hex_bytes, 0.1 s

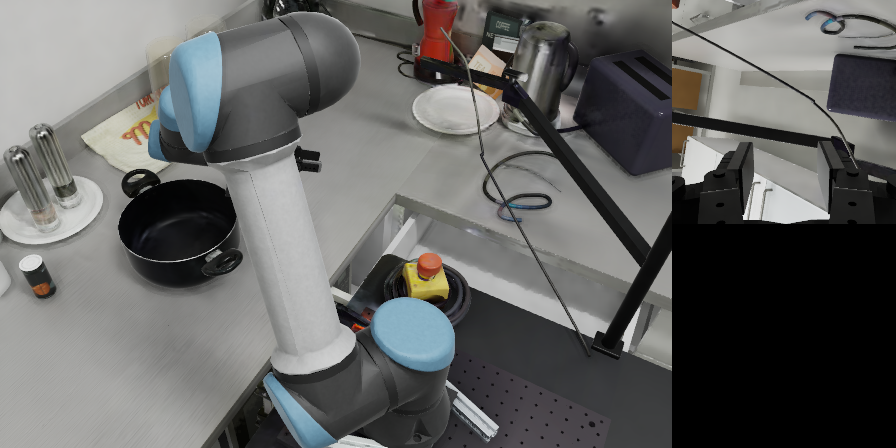R -48 749 924, 97 22 6, -10 17 98, 35. Camera 981, 0 71 71, 100 0 0

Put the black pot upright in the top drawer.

8D885D70D8589ED8B8978
